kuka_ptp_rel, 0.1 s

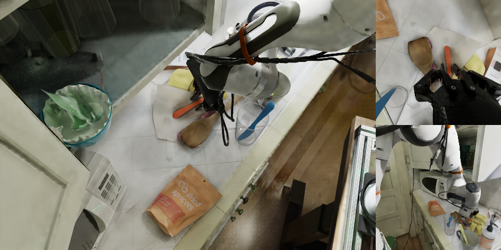R joints -35 28 25 -129 54 173 63, 586 -118 43, 41 20 -89, 72 -68 18, 36. Camera 432 353 870, 17 -42 -89, -93 -36 0

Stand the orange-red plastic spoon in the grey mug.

PTP_REL {A1 -0.05, A2 -0.03, A3 0.00, A4 -0.03, A5 0.01, A6 -0.02, A7 -0.04}
